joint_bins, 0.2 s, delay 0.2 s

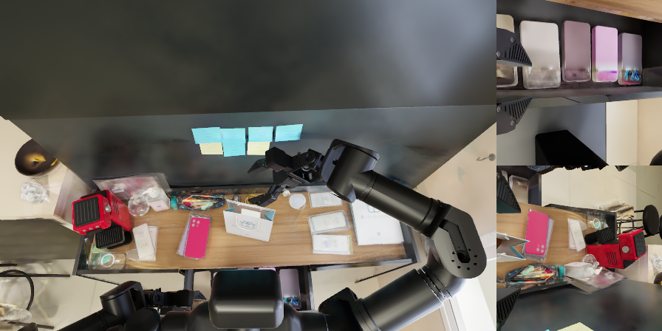R joints 38 -127 -60 -116 -93 34 42, 399 -18 401, 1 71 -71, 100 0 0, 87. L joints 115 66 59 -161 7 26 -32, 78 170 58, 0 -50 -86, -100 0 1, 37. Camera 39 -24 1255, 46 1 -89, -1 -100 -2

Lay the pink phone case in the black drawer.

128 128 128 128 128 128 128 209 117 134 139 128 140 139 119 121
